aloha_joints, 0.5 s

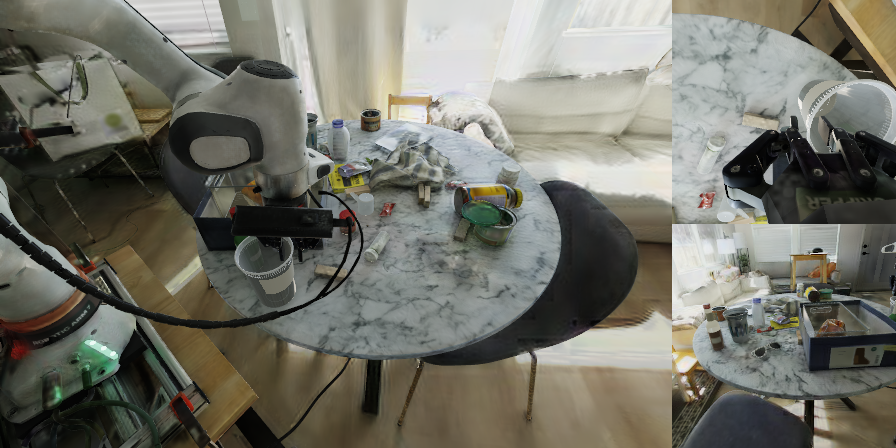R joints -5 -6 -28 -151 -1 143 -73, 346 -215 127, -5 6 -100, -65 75 7, 29. Camera 125 -572 576, 52 52 -68, 67 -74 -6
[-0.085, -0.098, -0.488, -2.632, -0.016, 2.490, -1.276, 0.35]

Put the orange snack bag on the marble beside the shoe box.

[-0.078, -0.193, -0.413, -2.617, -0.081, 2.386, -1.099, 0.96]
